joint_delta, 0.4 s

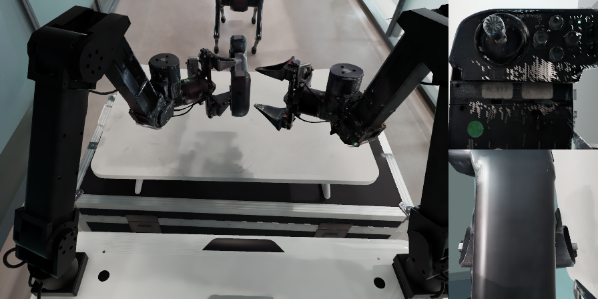R joints 17 111 37 71 -41 89, 375 -48 173, 49 87 -10, -11 -6 -99, 88. L joints -23 124 56 67 39 -94, 433 1 161, 48 -88 -3, 12 3 99, 79. Camera -198 33 619, 66 -1 -75, 1 -100 1

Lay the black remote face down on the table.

R513519525495507500500 L500500500500503500459
